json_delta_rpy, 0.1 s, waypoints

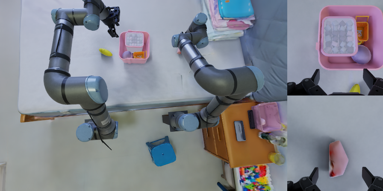R 624 -431 76, 0 0 -100, 72 70 0, 87. L 681 87 224, -5 -35 -93, -99 11 1, 88. Camera 90 -6 1091, 13 -5 -99, -9 -100 4

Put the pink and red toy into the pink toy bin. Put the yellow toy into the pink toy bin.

{"right": {"position": {"x": -0.4, "y": -2.3, "z": -0.8}, "rotation": {"roll": -0.2, "pitch": -0.1, "yaw": 0.2}, "grip": 1.00}, "left": {"position": {"x": -0.6, "y": 0.4, "z": 1.1}, "rotation": {"roll": 0.1, "pitch": -0.2, "yaw": 0.9}}}
